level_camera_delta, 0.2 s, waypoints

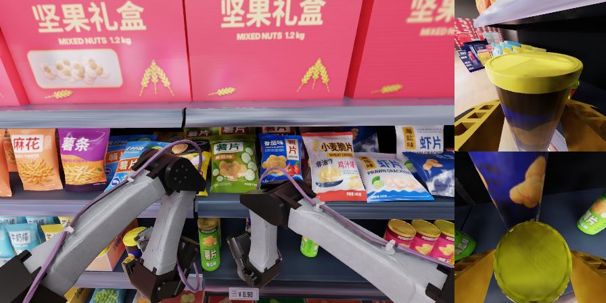R 93 636 571, 26 45 85, 96 -2 -28, 92. L -265 523 457, -73 18 67, 68 1 74, 68. Camera 385, -1 40 92, 100 2 0

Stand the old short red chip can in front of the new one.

R499498501501500501501 L500500500500500500489
